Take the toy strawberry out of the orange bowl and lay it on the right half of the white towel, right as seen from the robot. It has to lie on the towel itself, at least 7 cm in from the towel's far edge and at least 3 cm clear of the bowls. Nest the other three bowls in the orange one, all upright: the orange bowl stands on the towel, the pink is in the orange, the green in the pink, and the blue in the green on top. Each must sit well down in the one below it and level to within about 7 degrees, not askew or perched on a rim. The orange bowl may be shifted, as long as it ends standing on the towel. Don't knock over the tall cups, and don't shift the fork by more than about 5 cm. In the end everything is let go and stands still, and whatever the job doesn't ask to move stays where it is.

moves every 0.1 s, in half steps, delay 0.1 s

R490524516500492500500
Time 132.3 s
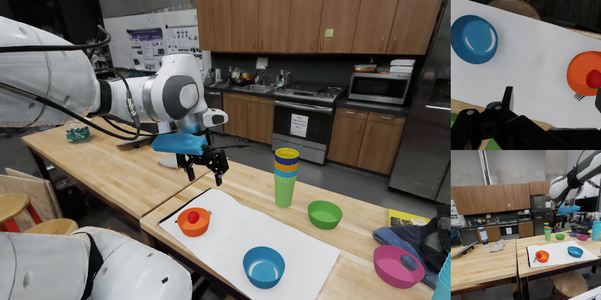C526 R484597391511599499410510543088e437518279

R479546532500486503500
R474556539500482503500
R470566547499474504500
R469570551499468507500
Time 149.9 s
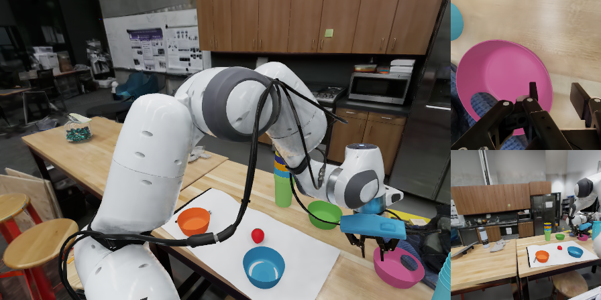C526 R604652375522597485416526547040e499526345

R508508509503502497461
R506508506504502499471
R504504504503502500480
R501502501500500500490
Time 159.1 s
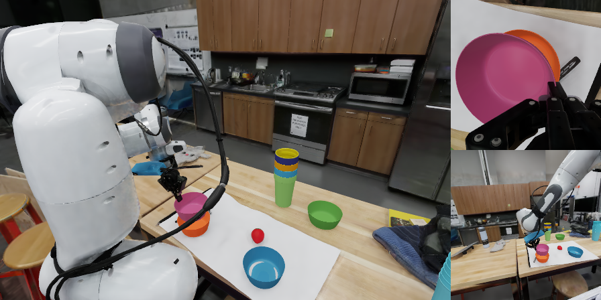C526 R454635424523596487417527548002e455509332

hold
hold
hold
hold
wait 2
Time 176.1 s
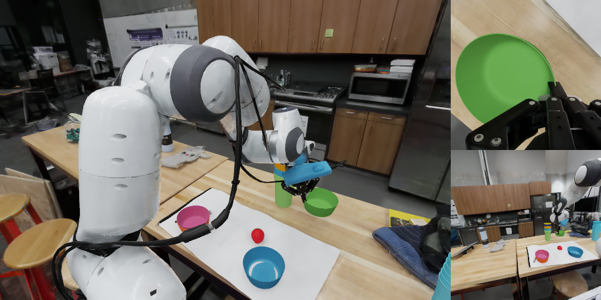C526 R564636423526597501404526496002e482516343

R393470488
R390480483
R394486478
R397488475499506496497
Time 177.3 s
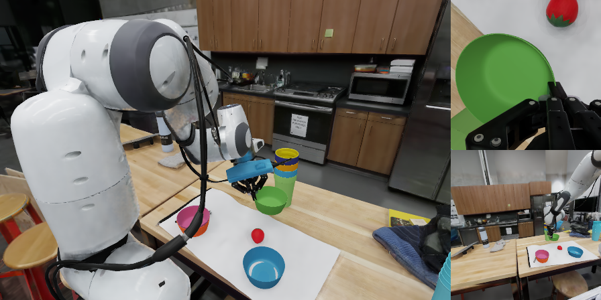C526 R520634423523597501403523495002e465509330

R410486477500504492497
R411486478500504492497
R412486480500506492497
R412488480501506493497
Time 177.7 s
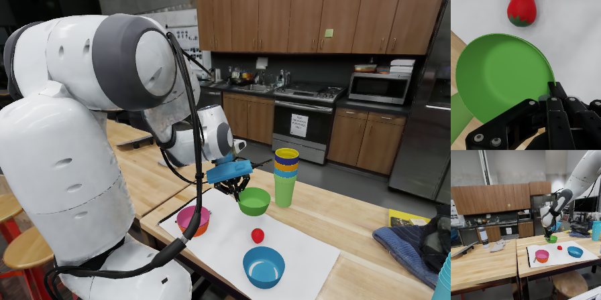C526 R505634422523597501403523494002e461508326

R410488480501506493497
R411488481501506493497
R408488481503506494497
R407488483503506494497
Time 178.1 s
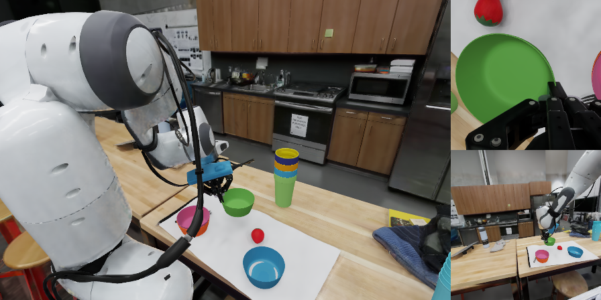C526 R491634421525597500403524494002e457507323

R408488481501506496497
R408488481501506496497
R410490483503506497497
R411490484504508496497
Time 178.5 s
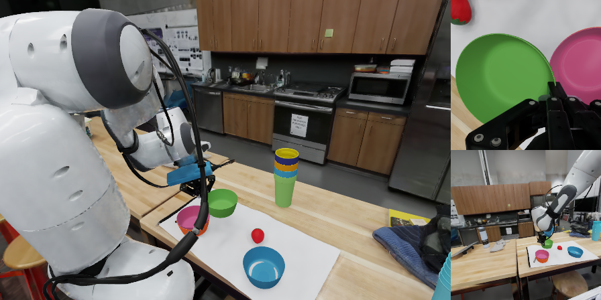C526 R476634420525597500403525493002e454507320

R418490483504508496497
R428490484503508494497
R441490486501506496497
R463490489501506496497
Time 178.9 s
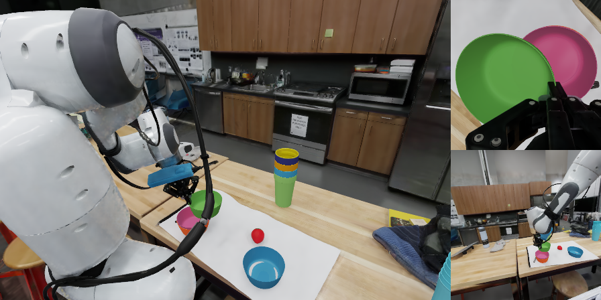C526 R463634419525597500403525494002e452507319

R473490490503506497497
R476488493503508497497
R476488493503508497497
R476488493503508494497
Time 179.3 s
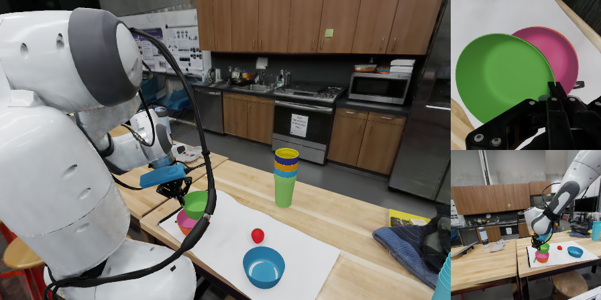C526 R458634418524597500403524493002e452507318

R477488494503506494497
R480486494503506494497
R482486496503506497497
R483486497503506497497
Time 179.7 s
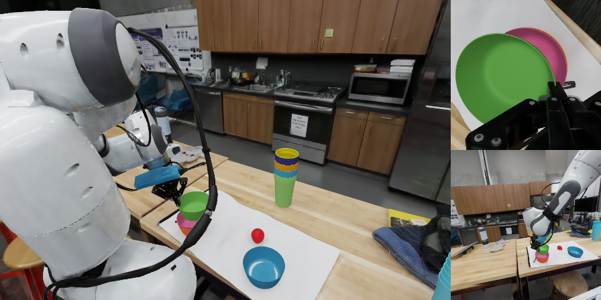C526 R454635418525597500403525493002e451507318

R489486497503506497497
R493486499503508494497
R496486499503508494497
R499486499503506494497
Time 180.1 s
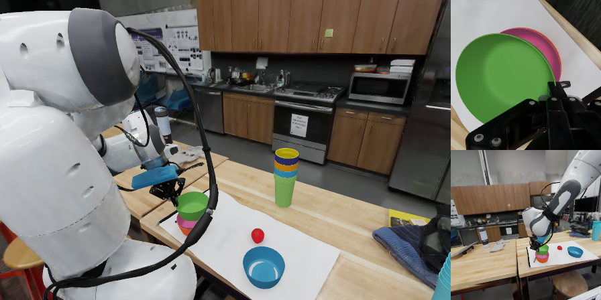C526 R453635418524597500403524494002e451507318

R500486500503506494497
R500486500501506496498
R501486501501504496497
R503490500
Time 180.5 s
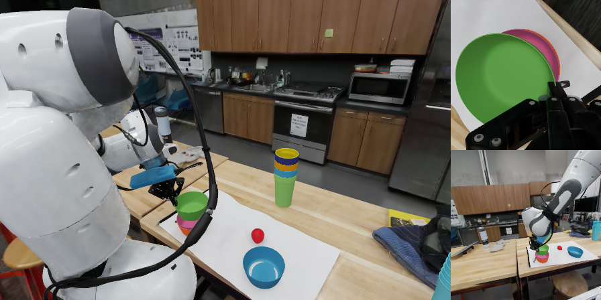C526 R452634417525597500403525495002e451507318

R503494500
hold
hold
hold
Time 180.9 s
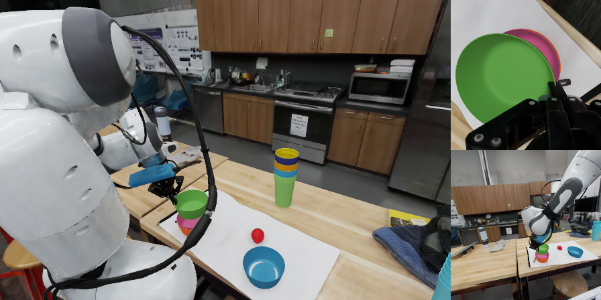C526 R452632417526597500403526497002e450507317

hold
hold
hold
hold
hold
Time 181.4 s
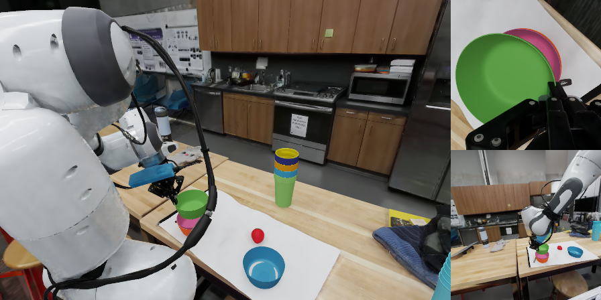C526 R452632418527596500404527496002e450507317

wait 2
R501534499
R501564499
R500568500501500501497
R496570504
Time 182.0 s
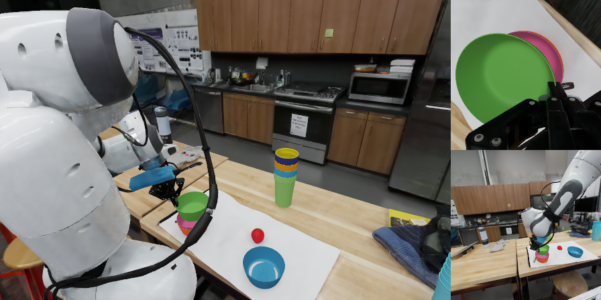C526 R453636417528596500404528496002e451507319

R497562508
R497550511
R496540510
R497528508
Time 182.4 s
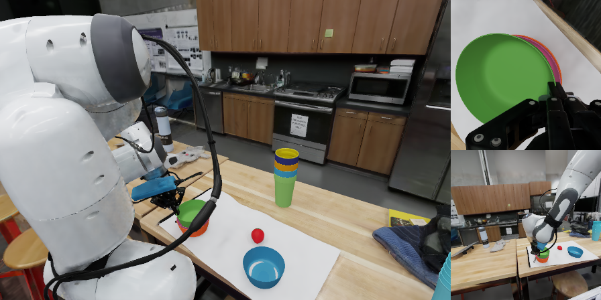C526 R453644416528596500404528496002e452508325

R497518508
R497512508
R497508508
R497508508504500504517
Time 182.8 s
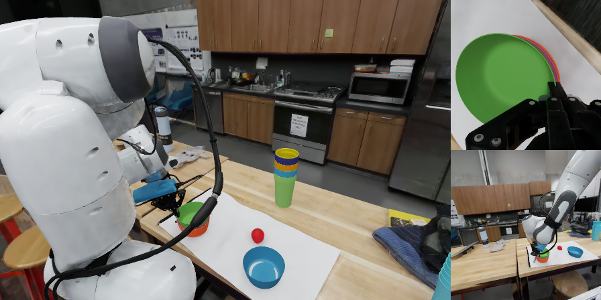C526 R453646417528596500404528496002e453508327

R499508507503500503517
R500508503501500501516
R500506500500500503506
R497478497
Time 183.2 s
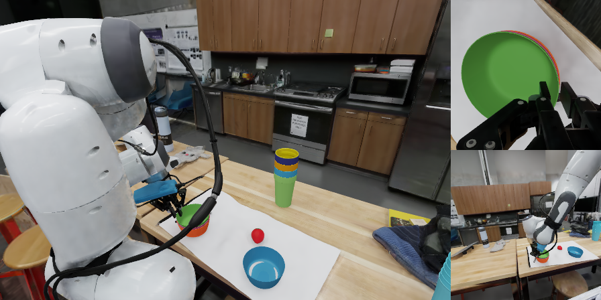C526 R453646418527596501404527497020e453508328

R496450493
R514438477500502500522
R536432459499502499522
R557446441497508500519
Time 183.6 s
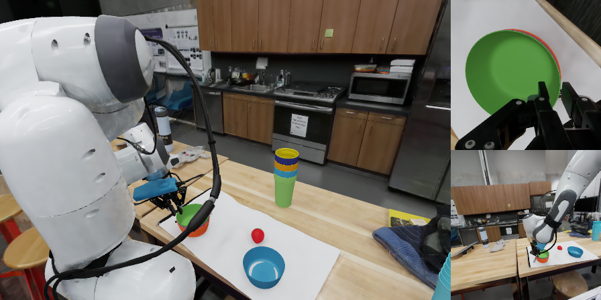C526 R454643418526596502404526498027e452508325

R572462428497514500510
R578476425497518503500
R580484424497520503500
R578488425497522503500
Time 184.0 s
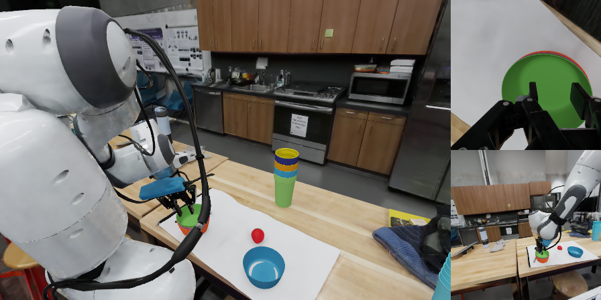C526 R464640410527596499404527506042e451507316

R575490428497522503500
R574492430499522504500
R574492432499522504500
R572492434499522504500
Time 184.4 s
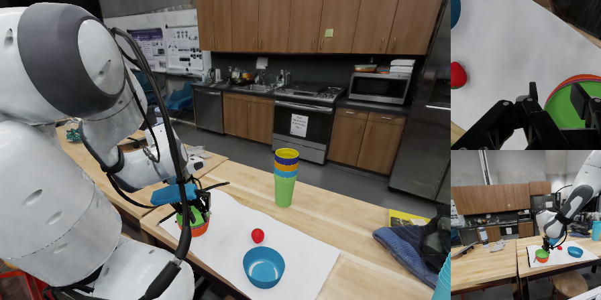C526 R477640401527596495406528519042e450507310

R574492435500522503500
R574494435500522503500
R574494438500520503500
R577494438501520501500
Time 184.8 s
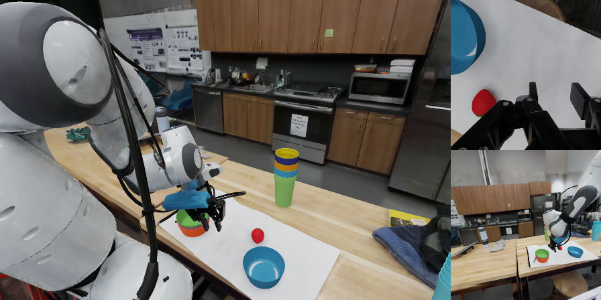C526 R488641393526596491409527532042e449508307

R578494440501518501500
R574494444501516501500
R554494458501510501500
R544494465501506501500
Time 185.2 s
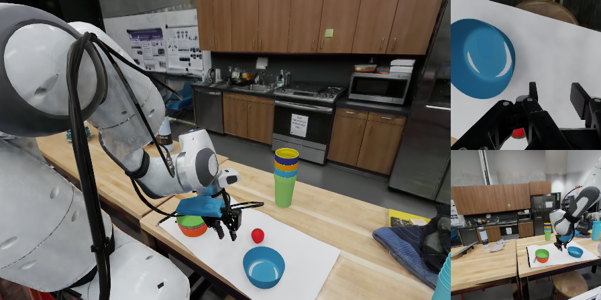C526 R500642384524596487414527543042e448508306

R537494469
R535494470503500500500
R533492473
R527492476501498501500
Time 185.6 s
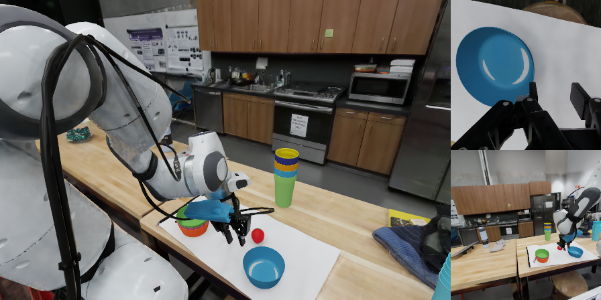C526 R506642380523596486416527547042e448508306

R523492480
R520492483501498501500
R518492485
R518492485
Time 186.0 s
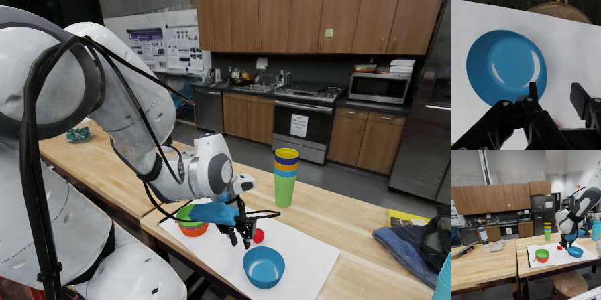C526 R509642378523596486417527548042e448508306

R517494486501498501500
R513494487
R509494492e503502480
R504494493501494501500e503502480
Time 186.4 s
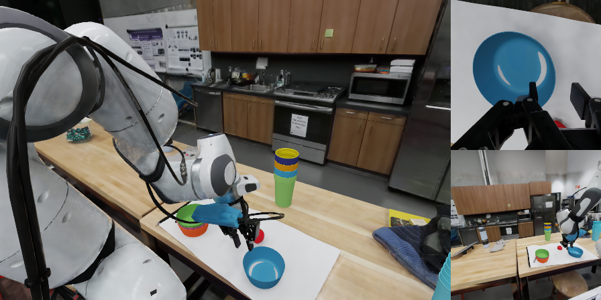C526 R511642377523596486418527549042e448508306

R501494496501494501500
R496494499501494501500
R494494500501494501500
R494494500
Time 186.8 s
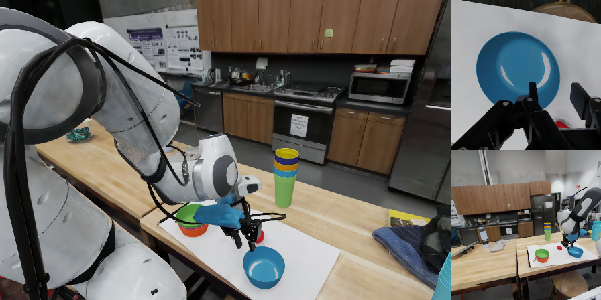C526 R512642376523596486417527549042e449508305

R499494499
R500494497
R500496497
hold
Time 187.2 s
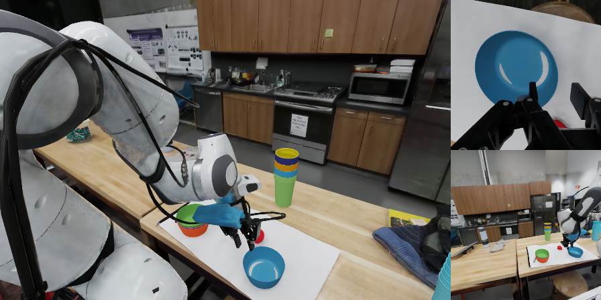C526 R511642376523596487416527547042e449508304

hold
hold
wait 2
R501530499
R503560500
